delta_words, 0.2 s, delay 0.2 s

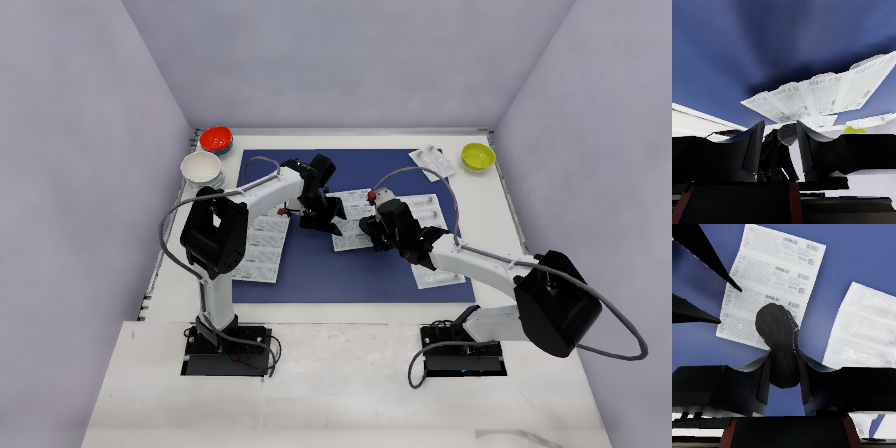R 119 775 390, -28 71 64, 91 -1 42, 37. L 6 774 421, 29 96 -3, 24 -4 97, 50. Camera 851, 0 88 48, 100 0 0

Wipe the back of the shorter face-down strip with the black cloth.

R left 26 up 15 away 17 tipaway 5 cw 3 tipleft 3 close 11 L up 2 near 4 tipnear 2 ccw 1 close 1
